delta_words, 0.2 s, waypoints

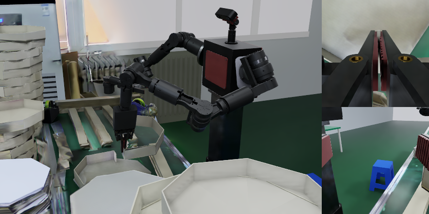R -61 604 1925, 74 0 -67, -67 1 -74, 84. L -168 724 1447, -10 96 25, 95 2 33, 2. Camera 920, 0 34 94, 100 0 0

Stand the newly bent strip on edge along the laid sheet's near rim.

R right 0 open 1 L left 35 down 39 near 22 tipnear 1 ccw 6 tipright 1 close 2
